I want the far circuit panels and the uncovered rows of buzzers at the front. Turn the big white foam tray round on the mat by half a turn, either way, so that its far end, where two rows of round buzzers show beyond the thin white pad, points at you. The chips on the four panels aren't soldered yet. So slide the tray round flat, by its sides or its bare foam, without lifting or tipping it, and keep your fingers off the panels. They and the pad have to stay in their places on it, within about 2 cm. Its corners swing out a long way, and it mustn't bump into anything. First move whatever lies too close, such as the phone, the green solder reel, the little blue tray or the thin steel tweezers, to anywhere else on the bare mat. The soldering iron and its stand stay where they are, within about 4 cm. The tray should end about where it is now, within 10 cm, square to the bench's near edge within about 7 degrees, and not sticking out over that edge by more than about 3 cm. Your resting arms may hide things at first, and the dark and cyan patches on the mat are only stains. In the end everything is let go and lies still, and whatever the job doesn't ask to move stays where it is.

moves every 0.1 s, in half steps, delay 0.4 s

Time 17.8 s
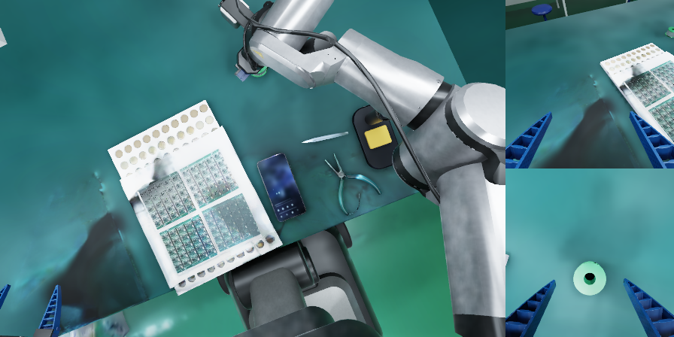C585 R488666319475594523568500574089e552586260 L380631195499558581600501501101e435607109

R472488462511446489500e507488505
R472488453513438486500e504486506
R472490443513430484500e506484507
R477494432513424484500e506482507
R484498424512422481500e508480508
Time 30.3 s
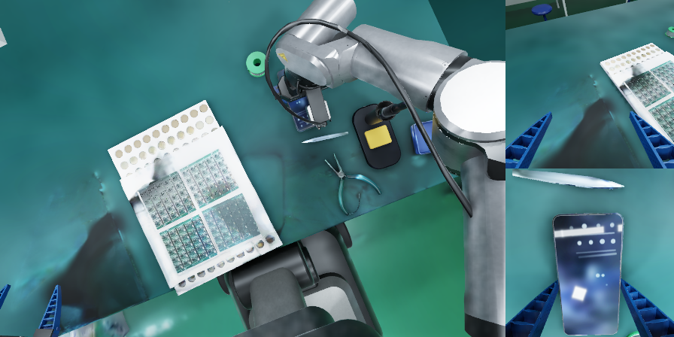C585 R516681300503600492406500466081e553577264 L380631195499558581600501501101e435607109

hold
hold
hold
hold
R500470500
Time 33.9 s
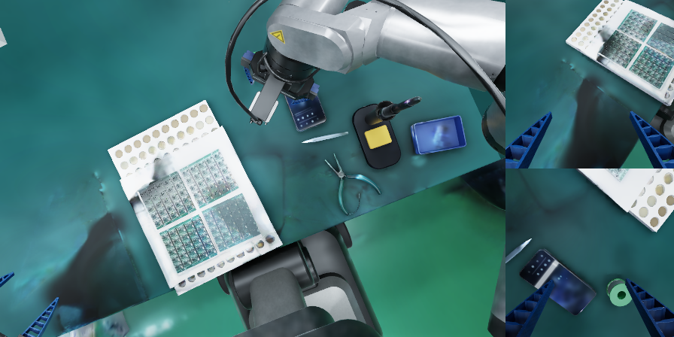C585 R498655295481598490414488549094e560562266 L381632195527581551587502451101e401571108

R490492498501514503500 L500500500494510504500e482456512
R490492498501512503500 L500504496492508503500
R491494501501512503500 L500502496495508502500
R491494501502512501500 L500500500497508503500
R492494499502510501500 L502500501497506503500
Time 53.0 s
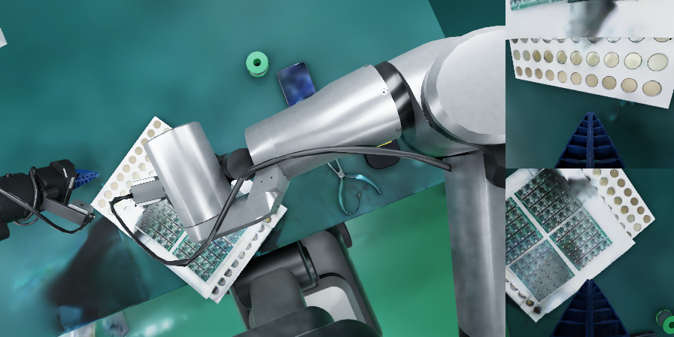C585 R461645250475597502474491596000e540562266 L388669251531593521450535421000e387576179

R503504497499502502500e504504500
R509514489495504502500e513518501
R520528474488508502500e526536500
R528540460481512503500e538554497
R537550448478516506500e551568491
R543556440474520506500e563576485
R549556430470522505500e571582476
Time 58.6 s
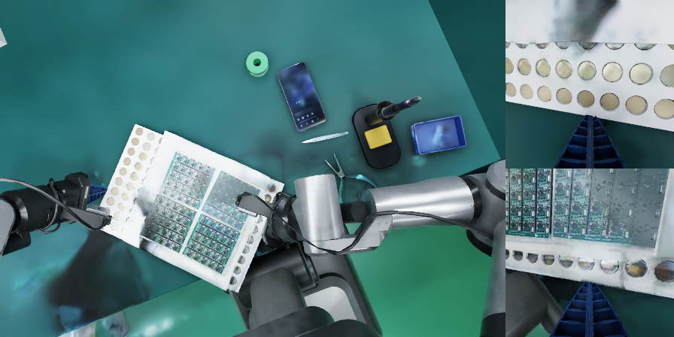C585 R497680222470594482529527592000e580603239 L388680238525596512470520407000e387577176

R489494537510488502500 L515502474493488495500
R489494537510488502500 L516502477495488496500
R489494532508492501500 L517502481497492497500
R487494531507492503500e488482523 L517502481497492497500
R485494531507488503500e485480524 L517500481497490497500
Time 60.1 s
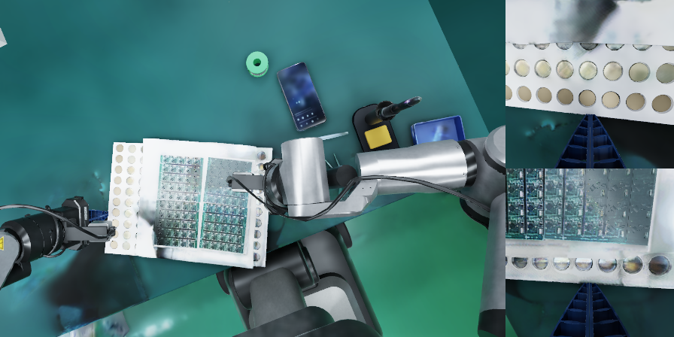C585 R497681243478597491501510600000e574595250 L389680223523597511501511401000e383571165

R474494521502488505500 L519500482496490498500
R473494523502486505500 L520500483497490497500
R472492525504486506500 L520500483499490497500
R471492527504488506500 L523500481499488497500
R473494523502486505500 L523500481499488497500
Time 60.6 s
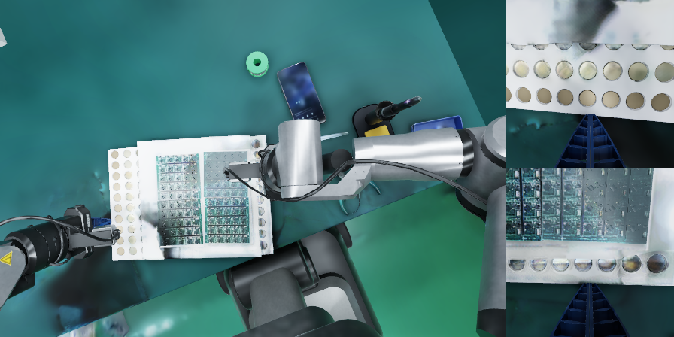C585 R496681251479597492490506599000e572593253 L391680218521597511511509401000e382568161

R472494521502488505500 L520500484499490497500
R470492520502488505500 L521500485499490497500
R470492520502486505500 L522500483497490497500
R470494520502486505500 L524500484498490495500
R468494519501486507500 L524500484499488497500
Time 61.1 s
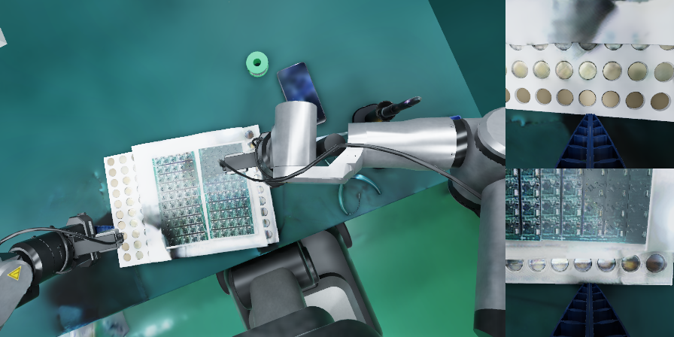C585 R493681259479598493479503598000e568592255 L393680214520597512522507403000e381566158

R468494519501486507500 L524500484499488497500
R468494519502488505500 L525500487500490496500
R467494516502488505500 L524500489499490497500
R466494514502486505500 L525498487499488497500
R467494516501486507500 L527498487498488495500
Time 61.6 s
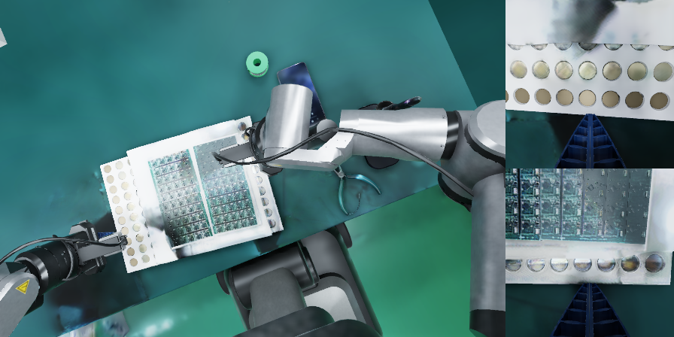C585 R491681265479598493467500595000e565591256 L396680209520597512533505406000e381564156

R464494518501486507500 L527498487500490496500
R464494518504488506500 L528498490499490497500
R466492514502490505500 L525498493499490497500
R468492510501488507500 L525498493500490496500
R465494511503486508500 L527498492500488496500
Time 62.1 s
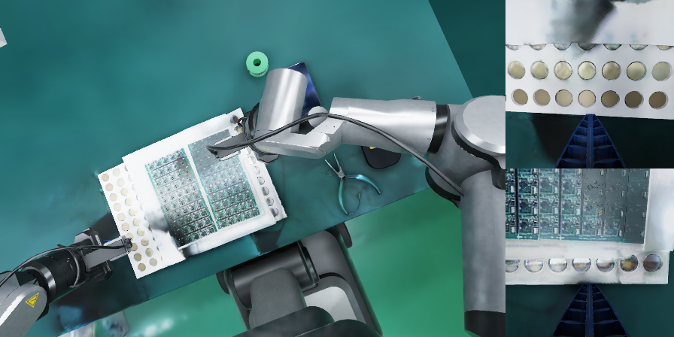C585 R487681272478597494456496590000e560590257 L400680204519597512544502410000e381562153

R462494512503486508500 L527498492499488497500
R462494512501486507500 L529498493497490497500
R462494512501486507500 L529498493498490495500
R464494509501490507500 L526498496500492496500
R465494507503490508500 L526498496500490496500
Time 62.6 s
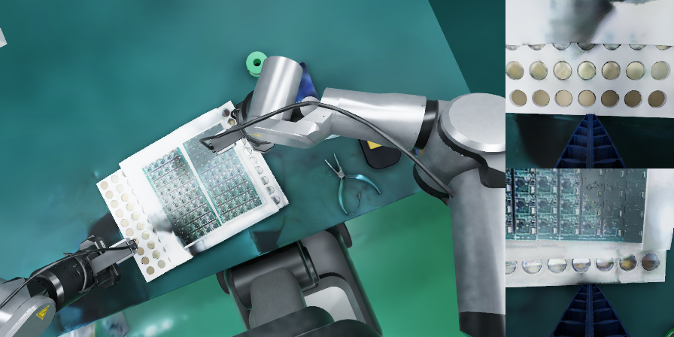C585 R483681278477597496448491585000e556590258 L404680201519597512553500415000e381562152

R462494508505488509500 L530498495500488496500
R459494509505486509500 L532496496498488495500
R459494509504486510500 L533496494498488495500
R460494507502486510500 L531496498498488495500
R470496500500492506500 L523496503500494496500
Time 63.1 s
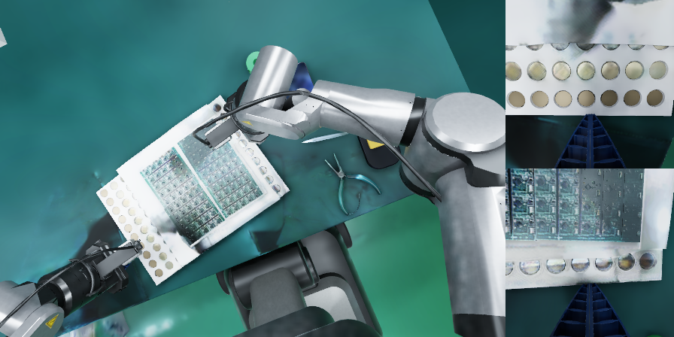C585 R478681283474596498439485578000e551590258 L409680197520597510562496422000e381562151

R468494499501492507500 L523496503500494496500
R464494502504488510500 L527496503499488493500
R458496506505488513500 L533496503499488493500
R461496505503488512500 L533496503499488493500
R465498500502490510500 L532496502499490493500
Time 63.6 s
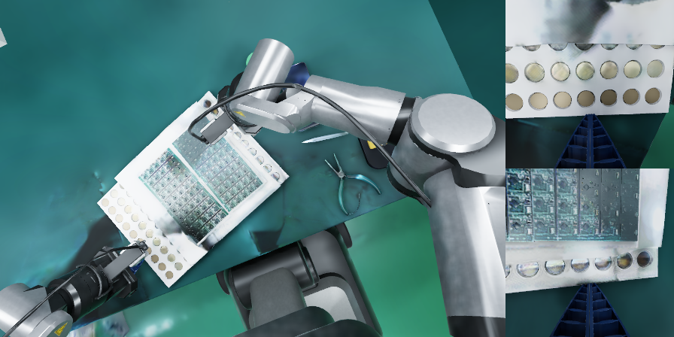C585 R473681287470595499433480572000e548590258 L414680195522597508568491428000e381562151

R466498499504490510500 L528496505499488493500
R461498501505488513500 L533496505498488490500
R461498501505488515500 L540496504498488488500
R461498499505488515500 L540496504498486488500
R473500493502492510500 L527496509501492492500
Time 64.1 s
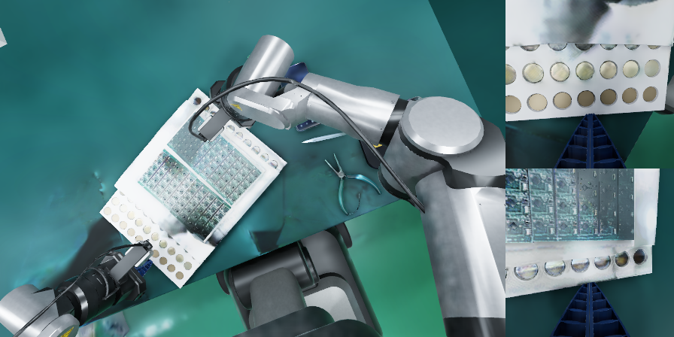C585 R467680292462593502429470563000e546591257 L419680192525597507576485436000e381563150

R473500493502492512500 L526496511499492491500
R467500495505490515500 L532496511498488488500
R466500494504490517500 L534496512499486487500
R466502494504490517500 L529496512498486488500
R478502500501494509500 L516502503500492494500
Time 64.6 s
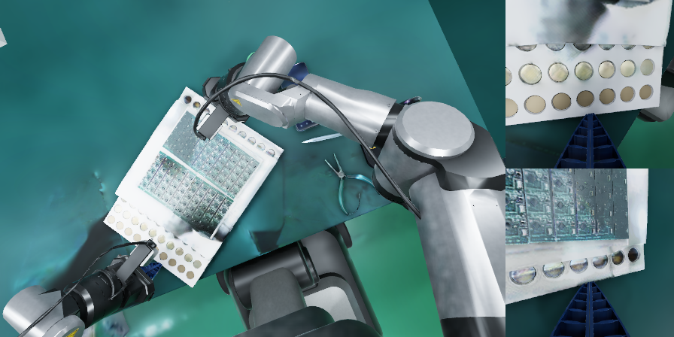C585 R462680295453588504427458554000e544593256 L426680190532595505580476445000e381565150

R491504505 L502508494
R497496512 L495500485
R503488519 L490492478
R508484523 L485486474
R505490513 L492492484
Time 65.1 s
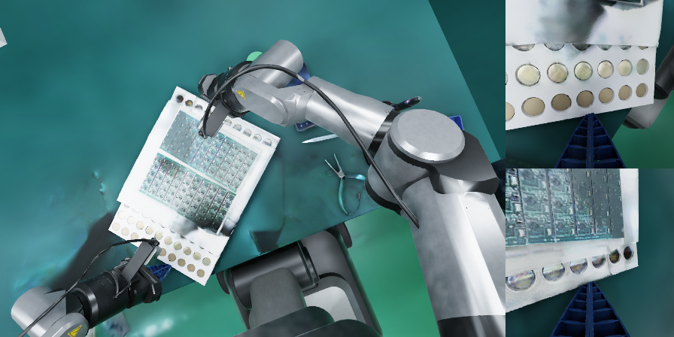C585 R457680298445583504428450548000e543595255 L432680189538592507582469452000e382565149

R504466500498506499500 L487468499501508503500
R506442485495510496500 L484440513503516503500
R508452482498506495500 L478450521504516506500
R505476483500504496500 L481476518502514505500
R508490482498506495500 L486490512501512503500
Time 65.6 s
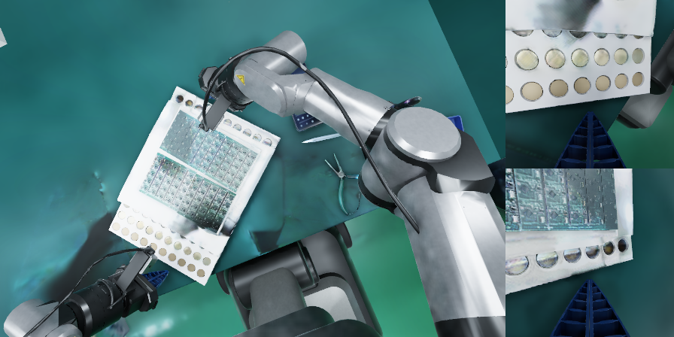C585 R459675300446584505430451552000e544593256 L429674186538592505580470448000e382561147

R505490483498506495500 L484492513503510503500
R504490486500504496500 L487492510501508503500
R505490489500504496500 L487492510501508503500
R504494491 L488494508501506503500
R503494493499502497500 L491494507501506503500
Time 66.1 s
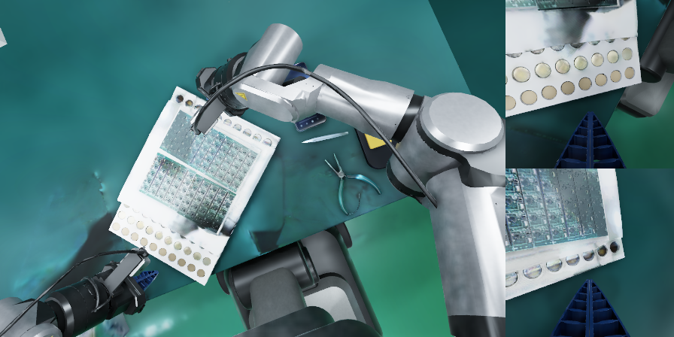C585 R460669296449586506432455557000e550589259 L426669190536593503574473439000e381556148

R504494491499504497500 L491494507501506503500
R503494493 L490496509501504503500
R503496493499502497500 L491496507501504503500
R505496493 L491496505501504503500
R503496493499502497500 L493496506502504501500
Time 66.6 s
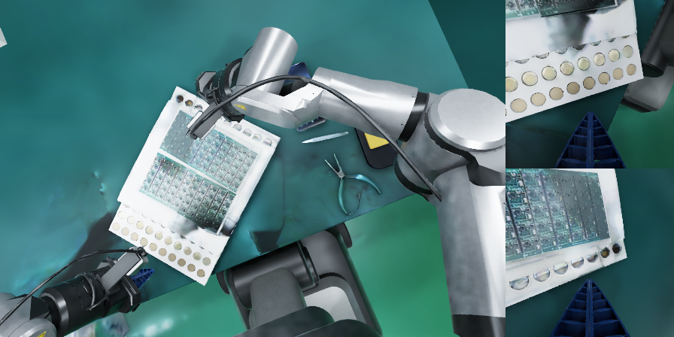C585 R461667294451587507433457560000e551588259 L425667191535594502571475434000e381556148

R502496494 L493496506502504501500
R502496494499502497500 L490496504501504503500
R502496494 L490496504499504502500
R502496494499502497500 L490496504499504502500
R502496494499504497500 L491496507501504503500
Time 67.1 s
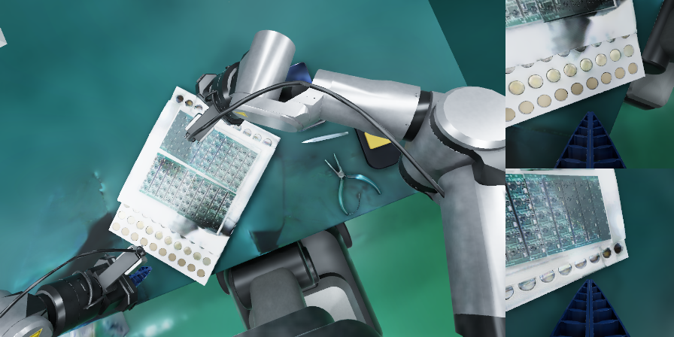C585 R462666292453588507433459562000e552587260 L424666193535594502568476431000e381556149

R502494494 L493496506
R503496493501502498500 L493496506501504503500
R504496495499504497500 L491496505501506503500
R502498494 L494498504
L497500503
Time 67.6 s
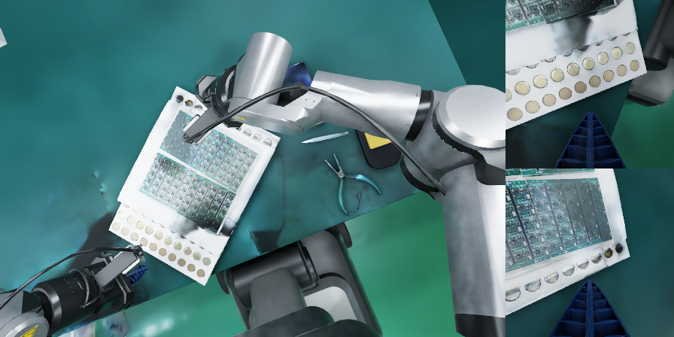C585 R462665290454589508435461565000e553587260 L422665194533594501566477428000e381555149

hold
L496500500
L496500500
hold
hold
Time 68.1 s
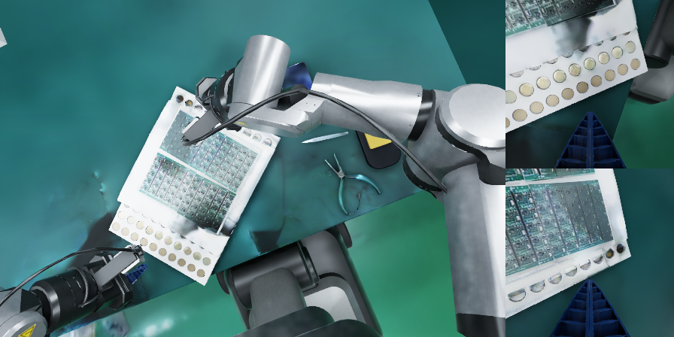C585 R463665289457590508437463568000e553586260 L421665194532595500563478425000e381555150

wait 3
R506490485494512493500 L486490512503516503500
R512480471489526489500 L477480523507532505500
R509472463488528488500 L475474533509536504500
R511474463488526488500 L478476532509536504500
R510474465487528490500 L476476531511536505500
R507472462484528491500 L478476532511536505500
R507472462483528493500 L476476531509536504500
R507472462483528493500 L476474531510538502500
R510474461483528495500 L476474531511536500500
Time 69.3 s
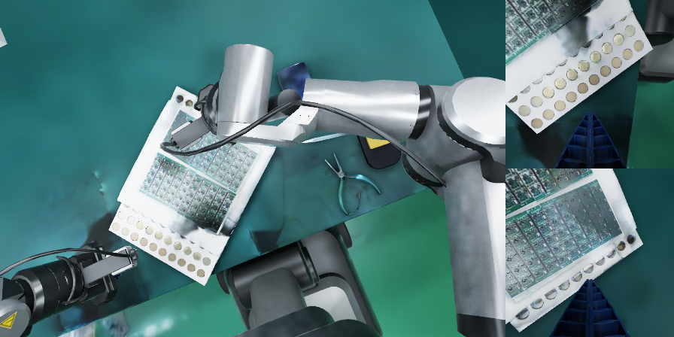C585 R467659280469595507455479587000e552583261 L414659201527596498535488407000e381554152

R508474460482528497500e500472511 L477476529511536500500
R512474462482528497500e503466512 L477476529511536500500
R514472467483528495500 L479476530511536500500
R507484479490516498500 L487486521506520500500
R500494496 L499496508
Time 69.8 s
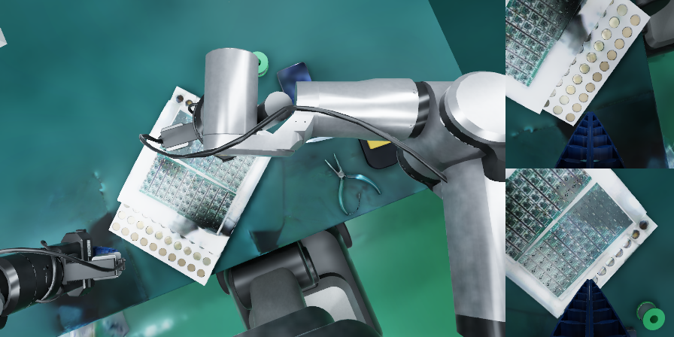C585 R470653271475597499478495597000e551581262 L407653208524597497505496400000e381553154

L504500500
L504500500
hold
hold
hold
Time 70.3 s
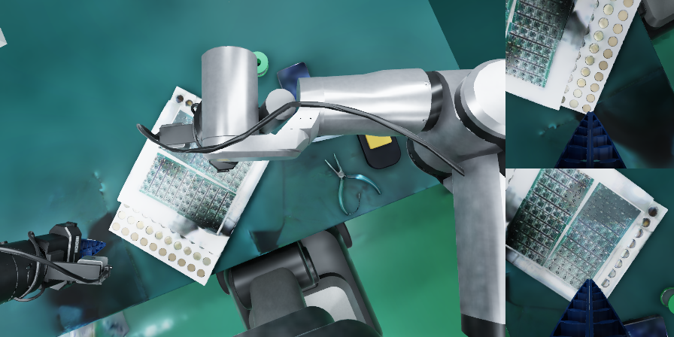C585 R472650267476597495490502599000e551577264 L404650211523597498490501401000e381552155

hold
L498504504501502498500e500504504
L492516514502508496500e499512513
L480532526504514495500e500524526
L472544536506518496500e500532537
L466554540506522496500e503536545
L463558541508524497500e505536550
L460556538506524500500e508534547
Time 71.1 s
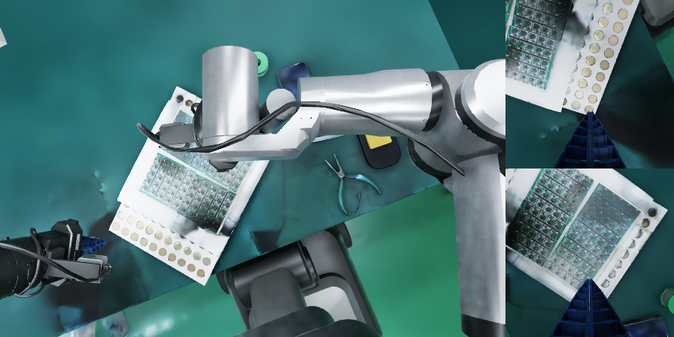C585 R472650267476597495490502599000e552577264 L403653214526597498483503402000e381555159

L462548529506522502500e510530543
L470538524506518502500e509522534
L479524515504510502500e507514520
L491508507e503506508
hold
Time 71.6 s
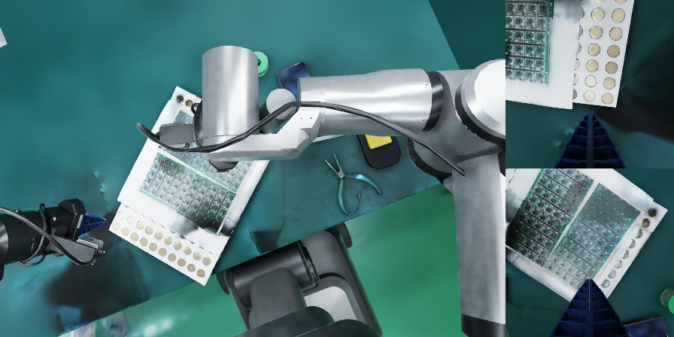C585 R472650267476597495490502599000e552577264 L393668224527596498459510409000e383563169

hold
hold
hold
R502506494498502499500e503504499
R511520483496508500500e513514495
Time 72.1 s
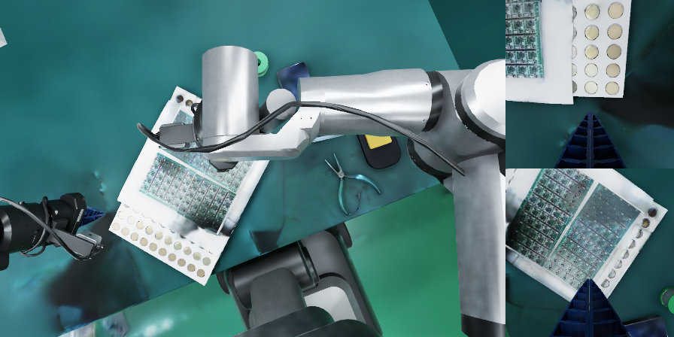C585 R472650267476597495490502599000e552578263 L392670226526596499457511410000e383565172

R522540464493516501500e528526490
R534556440491522501500e540538482
R542564420487526501500e549544477
R545562404481530503500e555546471
R545556393479530504500e560546467
R541544387476528505500e557542463
R538530390476528505500e552536463
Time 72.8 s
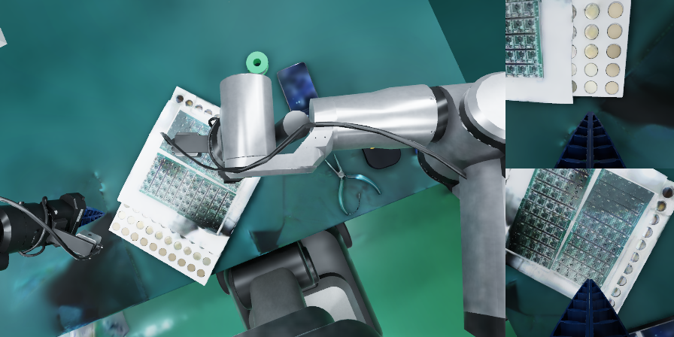C585 R478661254473596492510511599000e560585259 L392670226526596499457511410000e383565172

R530518402479524504500e544528467
R523510419481518503500e533520473
R515504450488510502500e520512483
R507502479e509504493
R500500494
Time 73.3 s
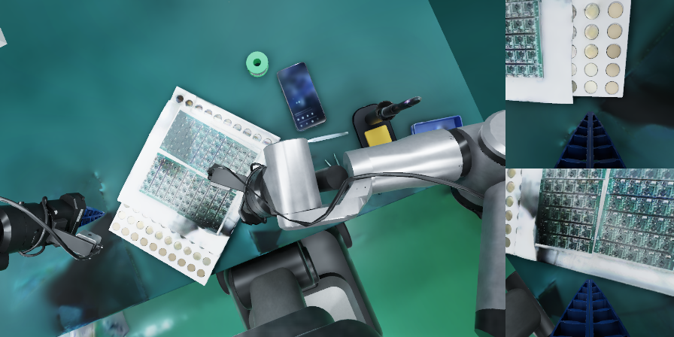C585 R486669229465592482533530590000e572593252 L392670226526596499457511410000e383565172

hold
hold
hold
R500512500 L499512502
R499522502 L499524502
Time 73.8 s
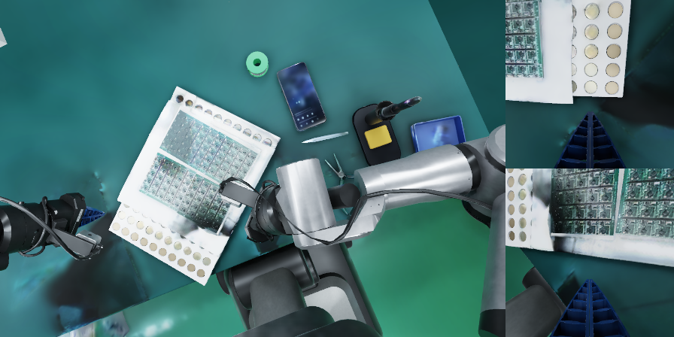C585 R487670225464591480535533588000e575596249 L391670226526596499457511410000e384566173

R499530502 L501532503
R499532502 L498534499497500501500
R499532502 L497532501
R499530502501502498500 L497532501
R499530502 L497532501
R500528500 L498530499
R491516507 L507518494
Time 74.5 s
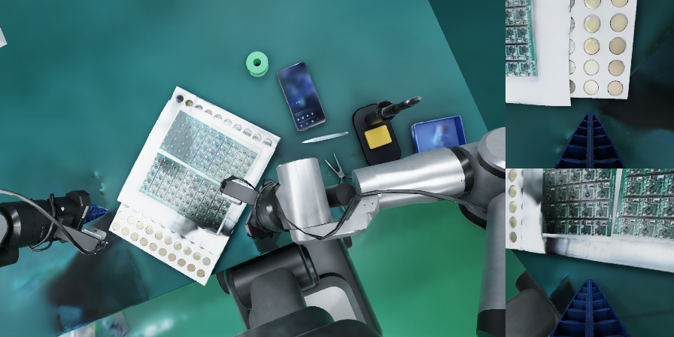C585 R487676226464591480535533588000e574597248 L391676227526596498457510410000e385570175

R478506510 L515506491
R470500514 L518502488
R475498513 L515502489
R475496509 L520504493
R472494504 L523504497
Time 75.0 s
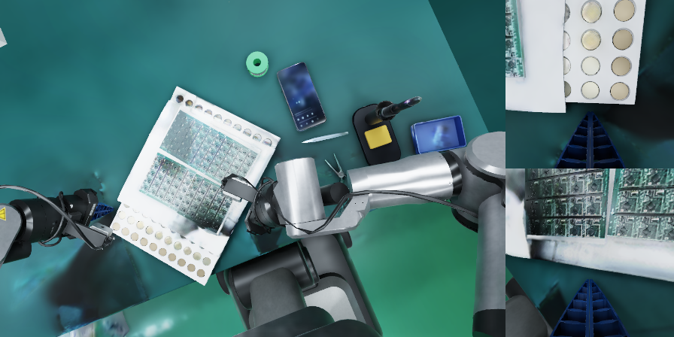C585 R484681227465592481536532588000e571600248 L393681227526596498457510410000e386573176

R480492500 L516500498
R485492500 L509498499
R493492506506496502500 L516498492498496499500
R499492513509492499500 L522498483498492499500
R501492518509490499500 L526498479501490498500
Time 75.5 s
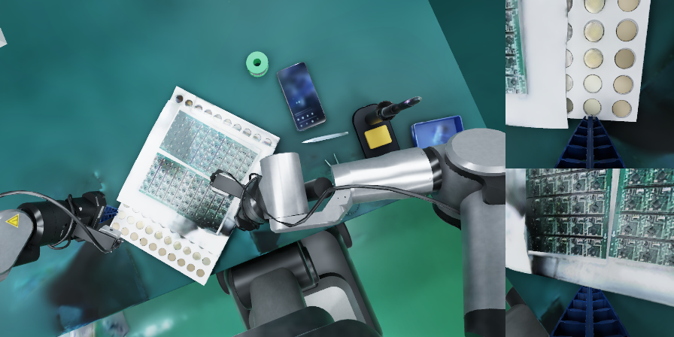C585 R480681228466592481537532587000e567600249 L395681225525597498457509410000e385572175

R500492520509488499500 L529500477501488498500
R501492518509490499500 L531500474499488497500
R500494515508490501500 L531500474499488497500
R500494515508488501500 L532500476499488497500
R500494515508490501500 L531500478499490497500
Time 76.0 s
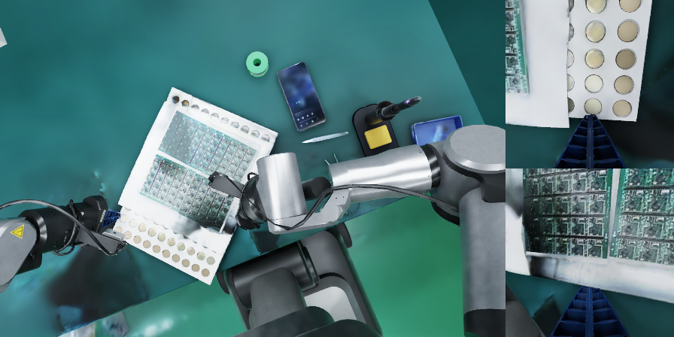C585 R483680231470594484531525592000e566599250 L399680221524597500466509406000e384569171

R499492517508490501500 L533502477499490497500
R497494516508490501500 L533502477499488497500
R497494516508490501500 L536502476497490497500
R497494516508488501500 L537500474497490497500
R499494519508488501500 L539500475497490497500
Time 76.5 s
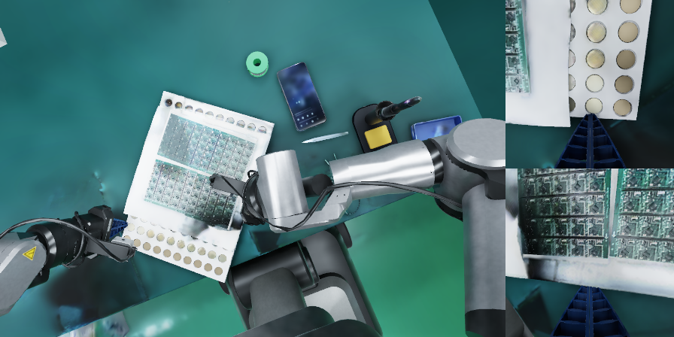C585 R485680235473595488524519595000e566597252 L403680217524597502476508403000e383566168

R500500500500500500500 L500500500500500500500
R500500500500500500500 L500500500500500500500
R496498498 L498500506501490503500
R496498500 L507500499
R496498500
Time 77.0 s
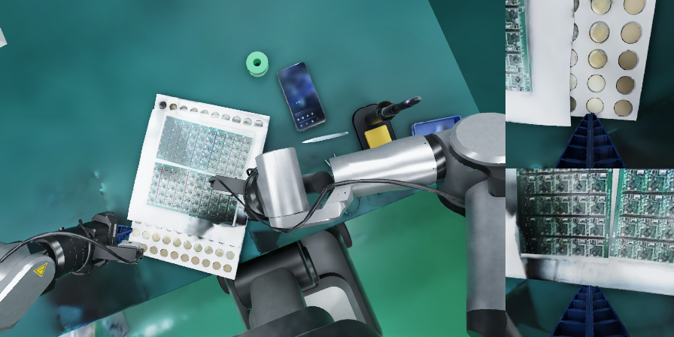C585 R487680238475596491517514597000e565595253 L406680213524597502481507402000e382565166

R496498500
R507500503 L492504494498504499500
R519502506501500503500 L485506489497506497500
R526504505 L486508487497504497500
R507504503 L499506493
R483502504 L509502495
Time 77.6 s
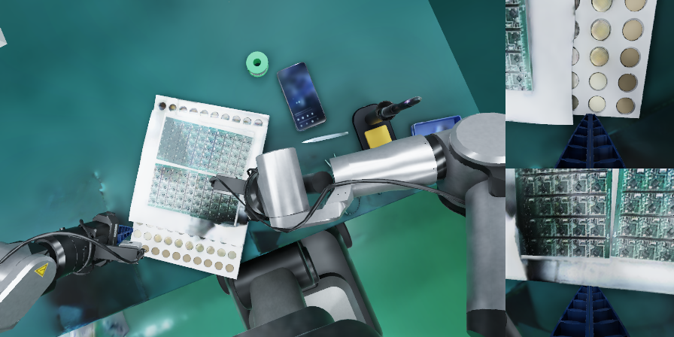C585 R487680238474596490516514598000e566595253 L405680214523597503483507402000e382565166

R479500504 L510502498
R478496500 L514502502
R476496494 L524500506
R480494496 L521498507
R486492496 L516496504
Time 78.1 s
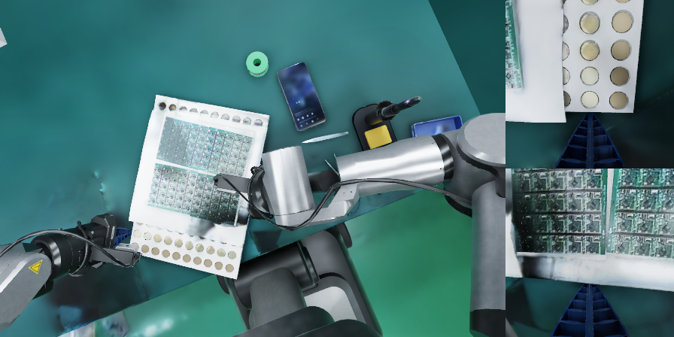C585 R487681239474596491516514598000e567595253 L404681212524597501482506402000e382565165

R490492502503494503500 L523496497499496497500
R494492508505490504500 L532496490499492497500
R496492514507488505500 L538496488502490496500
R495492513505488504500 L538496488502490496500
R493492512505488504500 L539498486499490497500
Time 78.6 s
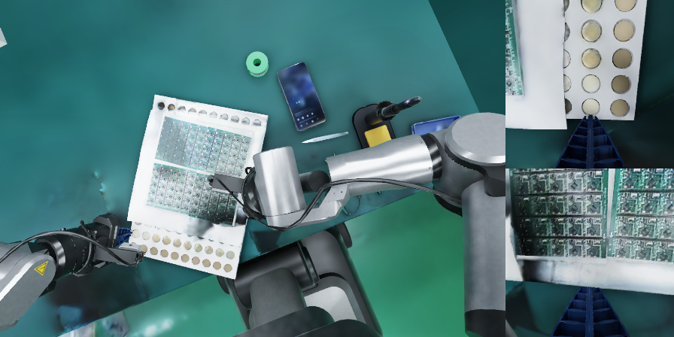C585 R486681239476597491515513598000e565595253 L405681211523597501484504401000e382565165

R493494510503490503500 L539498486499490497500
R493494510503490503500 L539498486500490496500
R491494505503492503500 L532498492500492496500
R492494508503492503500 L534498492499492497500
R492494508503490503500 L538498492497492497500
